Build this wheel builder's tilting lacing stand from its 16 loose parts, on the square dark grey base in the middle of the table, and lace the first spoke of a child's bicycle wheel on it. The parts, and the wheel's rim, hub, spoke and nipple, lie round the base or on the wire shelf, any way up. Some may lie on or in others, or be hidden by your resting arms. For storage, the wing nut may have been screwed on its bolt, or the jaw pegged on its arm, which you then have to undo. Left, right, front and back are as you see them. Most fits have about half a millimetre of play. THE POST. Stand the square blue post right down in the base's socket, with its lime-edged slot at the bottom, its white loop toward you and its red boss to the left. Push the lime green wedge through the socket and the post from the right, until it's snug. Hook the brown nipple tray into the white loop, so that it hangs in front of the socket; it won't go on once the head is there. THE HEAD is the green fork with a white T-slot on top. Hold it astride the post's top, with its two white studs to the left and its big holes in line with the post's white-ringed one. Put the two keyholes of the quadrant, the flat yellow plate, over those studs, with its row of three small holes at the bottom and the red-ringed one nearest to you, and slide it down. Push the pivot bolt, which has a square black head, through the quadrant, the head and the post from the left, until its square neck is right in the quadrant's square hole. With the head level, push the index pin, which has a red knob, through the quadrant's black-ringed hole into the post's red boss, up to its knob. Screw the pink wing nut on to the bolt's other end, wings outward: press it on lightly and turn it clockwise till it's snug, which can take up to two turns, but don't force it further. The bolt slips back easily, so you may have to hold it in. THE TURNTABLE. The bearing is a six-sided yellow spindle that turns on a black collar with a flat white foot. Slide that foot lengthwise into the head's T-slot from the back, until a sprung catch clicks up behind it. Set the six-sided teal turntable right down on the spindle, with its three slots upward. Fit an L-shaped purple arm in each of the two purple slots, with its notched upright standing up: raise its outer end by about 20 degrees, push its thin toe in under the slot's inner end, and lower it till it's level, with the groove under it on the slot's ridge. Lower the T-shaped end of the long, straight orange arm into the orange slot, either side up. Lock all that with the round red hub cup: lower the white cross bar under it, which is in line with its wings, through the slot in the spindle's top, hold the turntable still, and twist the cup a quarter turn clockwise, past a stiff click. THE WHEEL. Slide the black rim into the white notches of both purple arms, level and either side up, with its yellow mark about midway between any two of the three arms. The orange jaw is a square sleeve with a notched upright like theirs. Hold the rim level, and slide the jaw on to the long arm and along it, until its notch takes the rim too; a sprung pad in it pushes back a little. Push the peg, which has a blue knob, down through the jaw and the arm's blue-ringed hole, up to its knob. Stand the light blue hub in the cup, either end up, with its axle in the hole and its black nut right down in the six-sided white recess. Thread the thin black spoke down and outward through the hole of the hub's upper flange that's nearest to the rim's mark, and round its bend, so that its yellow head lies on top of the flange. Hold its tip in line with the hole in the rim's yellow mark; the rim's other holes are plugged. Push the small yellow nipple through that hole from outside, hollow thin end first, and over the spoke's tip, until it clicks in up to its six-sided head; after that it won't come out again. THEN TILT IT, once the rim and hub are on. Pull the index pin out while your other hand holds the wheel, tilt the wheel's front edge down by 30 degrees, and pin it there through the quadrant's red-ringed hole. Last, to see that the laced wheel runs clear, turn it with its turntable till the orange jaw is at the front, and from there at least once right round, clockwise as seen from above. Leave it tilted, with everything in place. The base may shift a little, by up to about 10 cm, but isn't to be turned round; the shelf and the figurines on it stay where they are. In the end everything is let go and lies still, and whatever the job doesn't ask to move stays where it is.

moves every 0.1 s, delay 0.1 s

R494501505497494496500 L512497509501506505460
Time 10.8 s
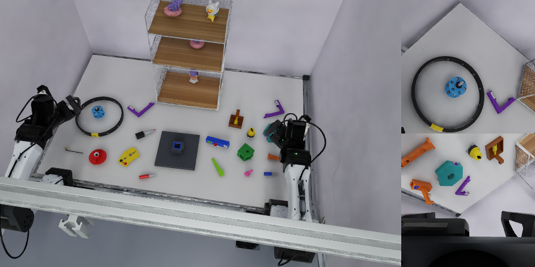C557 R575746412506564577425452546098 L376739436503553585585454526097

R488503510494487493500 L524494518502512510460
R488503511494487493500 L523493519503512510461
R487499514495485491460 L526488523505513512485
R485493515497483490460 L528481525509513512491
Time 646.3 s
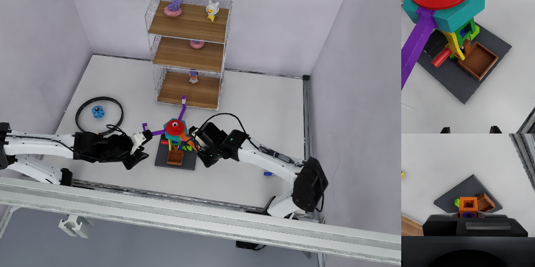C557 R501758393468588536426501433022 L447758396555573540553507415030

R495498492500522498490 L443519498496511522500
R495499492500521498490 L448515509497509523500
R495499492500521497490 L453511519498508524500
R496499493501520497490 L459508527499507525500
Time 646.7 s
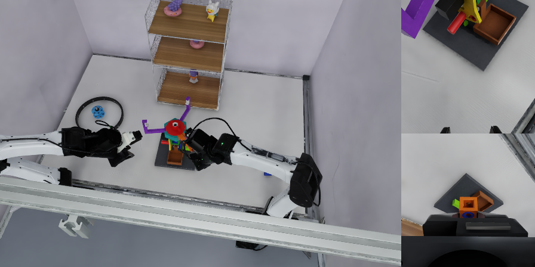C557 R497758391473588539417500444022 L434761399545581537547513413030

R496499493501520496490 L466499530499506522500
R496499492501520496490 L471492530498506518500
R497500492501519496490 L474491527498505515500
R498500493501518496490 L472491526497504514500
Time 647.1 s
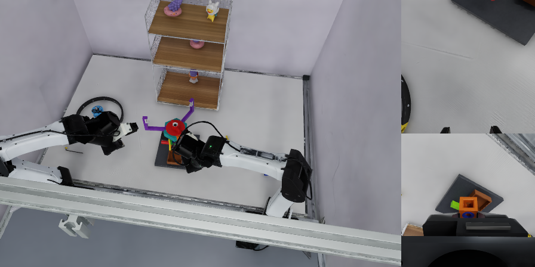C557 R492758388479588542410499457022 L424761411528589537544522413030

R498500494502518495490 L471491525495504514500
R498500494502518495490 L469491525494503513500
R498500494502518494490 L466491525493503512500
R499500494502517494490 L464492521492503511500
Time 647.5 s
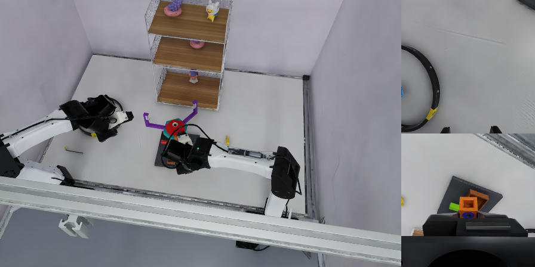C557 R487758386485589544405499470022 L415759422516592536543526414030

R499499494501517494490 L464491520492503510500
R499499495501517494490 L463491517491503509500
R499500495501517493490 L462491516490503508500
R500500495502516493490 L461492514489503507500
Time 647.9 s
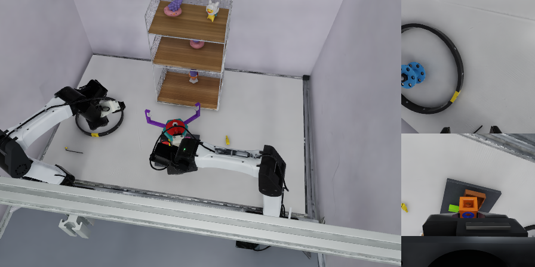C557 R481757385492589545401499484022 L404756431506595531543526414030

R501500495502516492490 L460492511488503506500
R501500496502516492490 L459492508488504505500
R501500496501516492490 L460492505488504504500
R499500497501515492490 L459491502488503502500
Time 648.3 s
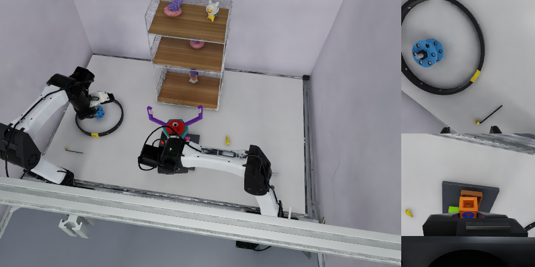C557 R476757385499589545400500498022 L391754438499597524544522413030

R497500497502514493490 L459491500487503501500
R496500498502512493490 L460492499487503500500
R500500498502508493490 L461493500489502497500
R504500498502503494490 L462494502490502495500
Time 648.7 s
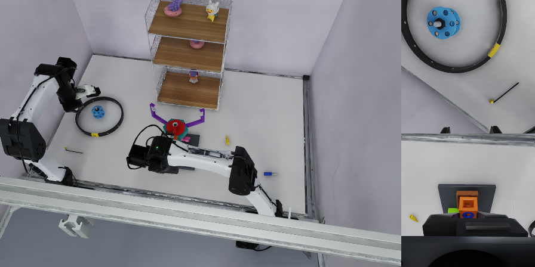C557 R470757385505590544401500511022 L377752442495598517546517413030

R506500497502499494490 L464494503492501493500
R507500497502498495490 L477500514495502491500
R507500497502498495490 L491507523497503488500
R507500497502499495490 L501512532499503486500
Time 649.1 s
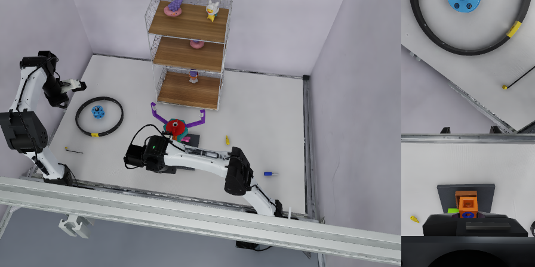C557 R470757385506590544401500513022 L364752447498599512549512414030

R507500497502499495490 L505509529501502487500
R507500497502499495490 L505510532503501487500
R506500497502499495490 L506511534504501487500
R506500498502499495490 L506508529504501488500
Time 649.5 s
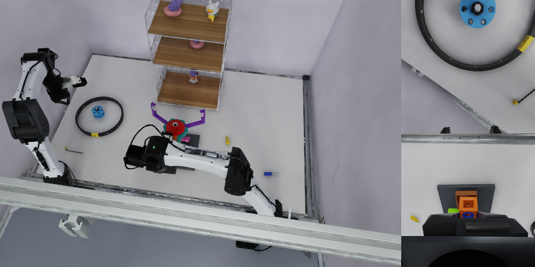C557 R470757385506589544401500513022 L364757456507599511549506413030

R505501499502499496490 L505511527503501489500
R505501500501500497490 L505510524502501489500
R504500501 L506508526503501489500
R504501501 L505510528503501489500
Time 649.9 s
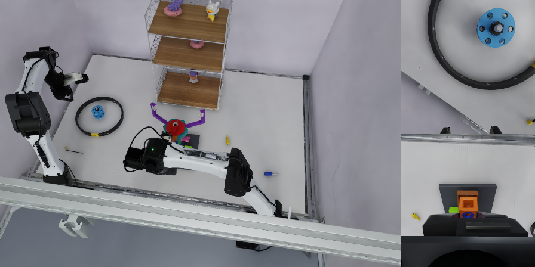C557 R470757384508589546401502512022 L364762464514598512549504413030

R503501501 L505512526504501488500
R502501501 L505511526504501488500
R502501501 L505511526505501488500
L505511527505502488500
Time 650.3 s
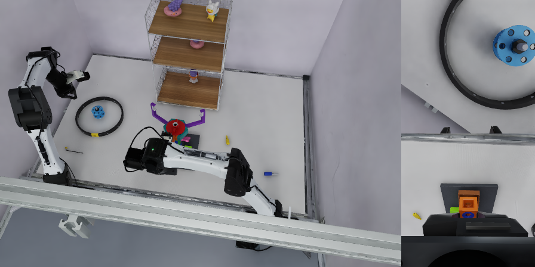C557 R471757384509588546401504512022 L364769473521597514549502413030

L505512526505502488500
L504513526504502489500
L504513523504501489500
L504511520504501490500
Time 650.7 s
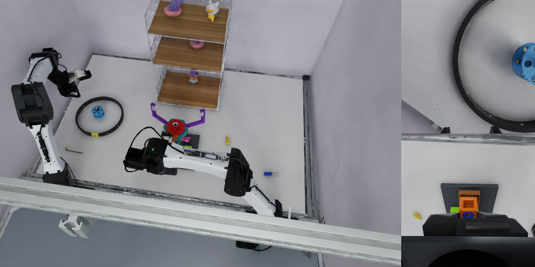C557 R471757384509588546401504512022 L365776480527595517548501412030

L504508516503501491500
L505505512503501492500
L505504509502501493500
L505503506502501494500
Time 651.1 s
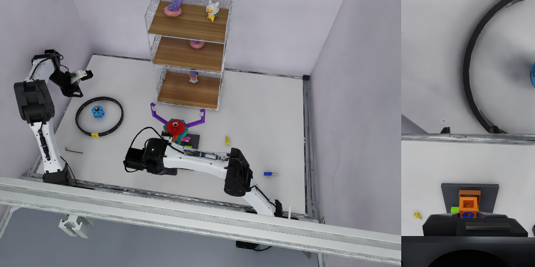C557 R471757384509588546401504512022 L365780484530594518548501412030

L506504504501501494500
L506506503500501494500
L507508502499500493500
L507508500498500494500
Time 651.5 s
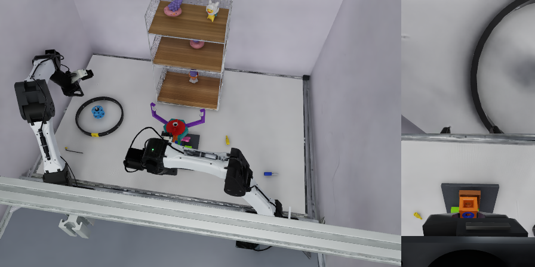C557 R471757384509588546401504512022 L365781486531593520548503412030

L507505499498500494500
L507502497498500494500
L507501497498501494500
L507501496498501494500
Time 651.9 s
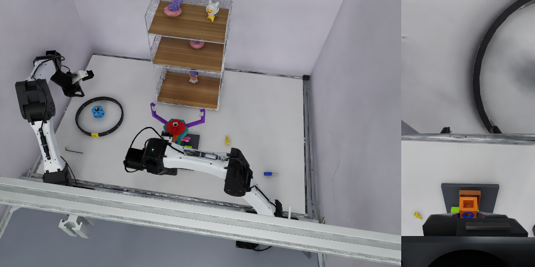C557 R471757384509588546401504512022 L365783486531593520548503412030

L507501496498500494500
L506500496498500495500
L504499496498500496500
L502500496
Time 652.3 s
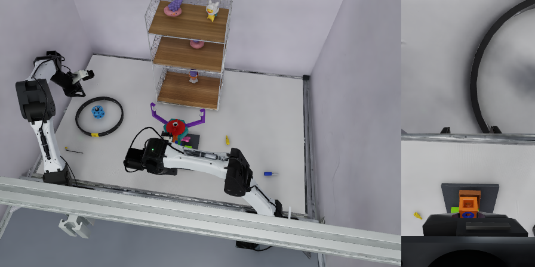C557 R471757384509588546401504512022 L367783486535591520547501412030

L500500497
L499500498
L498499499
L498498500
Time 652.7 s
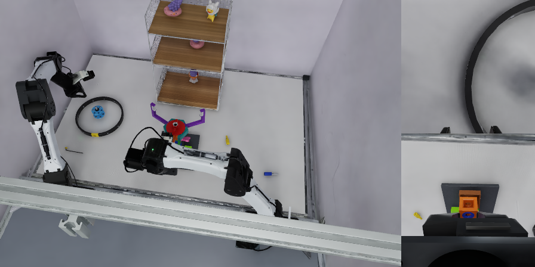C557 R471757384509588546401504512022 L368783486537591518547499412030

L497498501
L498498502
L499498502
L499498502
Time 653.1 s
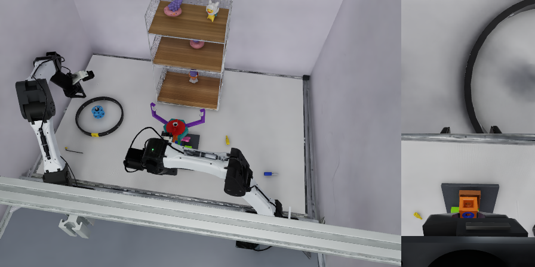C557 R471757384509588546401504512022 L367783485537591518548498412030

L500499501
L500499501
hold
L504511506502500501500
L507521511503499501500
L510527513503499502500
L511534509
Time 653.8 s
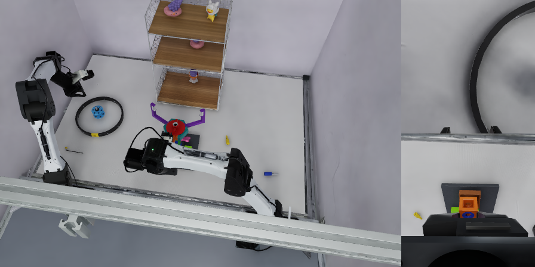C557 R471757384509588546401504512022 L367784487536591521548501412030

L512533505499500501500
L511529502
L508522502
L507520500
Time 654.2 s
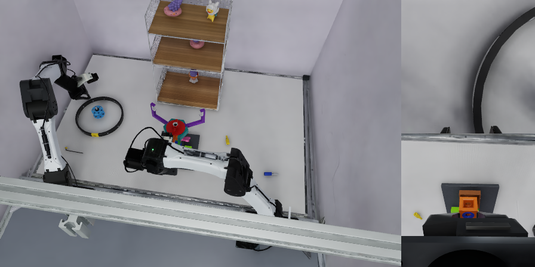C557 R471757384509588546401504512022 L370791489537591521548500412030

L507519500
L507520499
L507521498498500502500
L507521498497500502500
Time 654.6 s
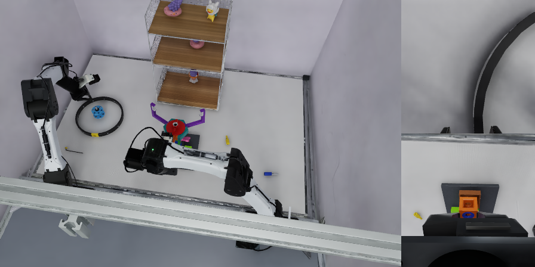C557 R471757384509588546401504512022 L371793490537590521548501412030

L506519497497500502500
L505516497
L504512498
L503510498
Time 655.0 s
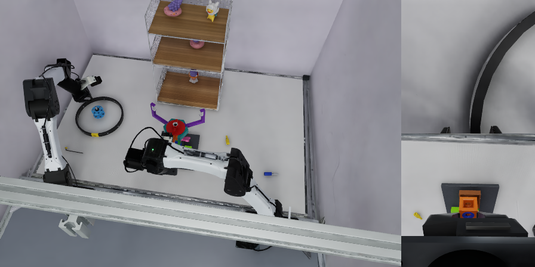C557 R471757384509588546401504512022 L372796489537591520548499412030

L503510498
L503509498
L502507498
L500504499
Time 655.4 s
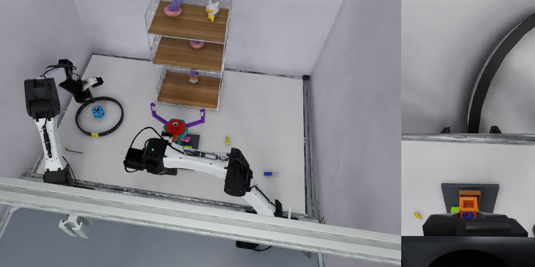C557 R471757384509588546401504512022 L373798489536591519548500412030

L499502499
hold
hold
hold
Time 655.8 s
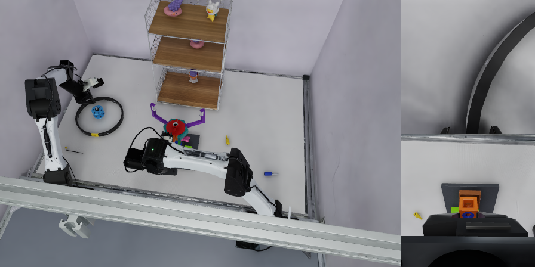C557 R471757384509588546401504512022 L373799489535592519548500412030

hold
L500500497499500499470
L501500493497500499470
L501485491496500499484
L502471488494500499492
